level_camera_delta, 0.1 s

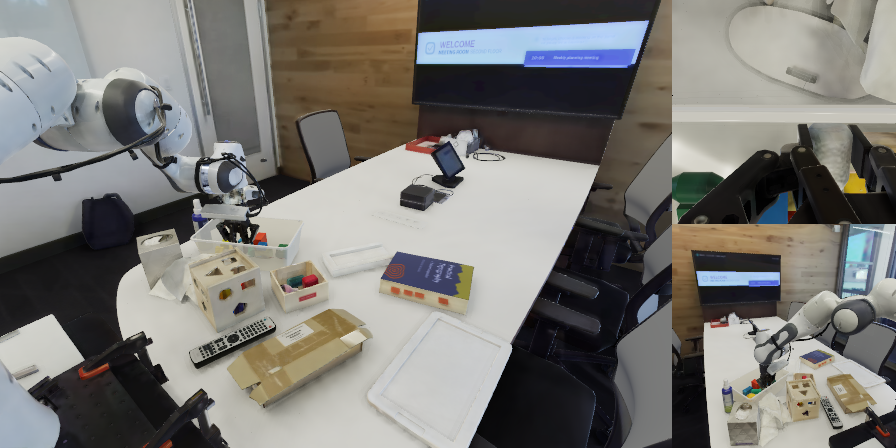R -320 572 963, -2 100 -6, -98 0 18, 31. Camera 643, -1 45 89, 100 2 0

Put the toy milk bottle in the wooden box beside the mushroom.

R498431490498500499469
